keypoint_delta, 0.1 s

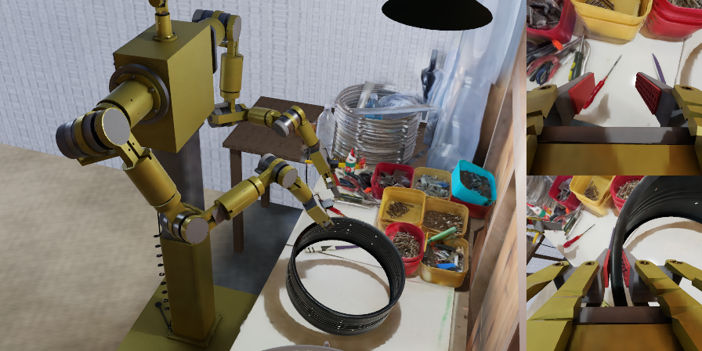R 216 1155 1416, 43 81 41, 32 29 -90, 14. L 277 1217 1693, 46 89 -5, -11 0 -99, 58. Base. Camera 1374, 0 56 83, 100 0 0

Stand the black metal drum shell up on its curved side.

R510462475506494502494491528 L500500500500499495501499504 B500500500
